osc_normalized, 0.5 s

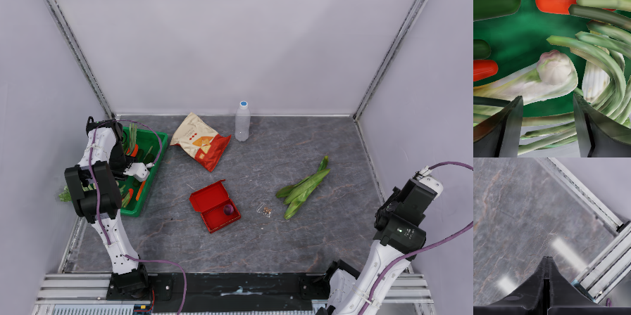R 146 -427 264, 55 -54 -64, -70 -72 0, 0. L 360 448 92, -15 10 -98, -96 21 17, 46. Camera -160 16 981, 56 -2 -83, 0 -100 2

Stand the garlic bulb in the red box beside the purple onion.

[0.000, 0.000, 0.000, 0.000, 0.000, 0.000, 1.00, -0.033, 0.001, -0.044, -0.008, 0.022, -0.006, -0.05]
